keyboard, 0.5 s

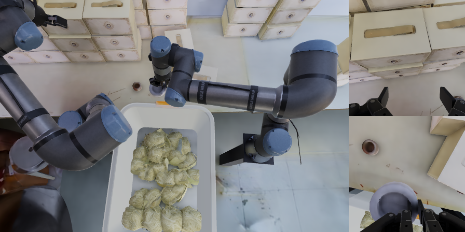R -42 886 444, 1 100 0, 96 0 27, 15. L -491 676 620, 5 88 46, 99 0 -11, 87. Camera 1087, 1 95 31, 100 -1 0

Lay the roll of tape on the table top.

R> a45 f109 w44 x15
